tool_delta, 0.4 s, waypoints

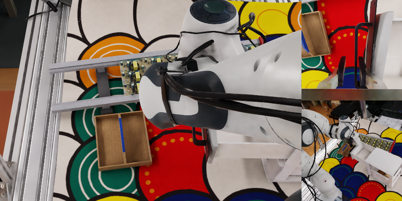R 103 729 425, 0 100 1, 100 0 0, 22. Camera 892, 2 84 54, 100 -2 0

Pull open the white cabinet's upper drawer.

R501484501500500500499
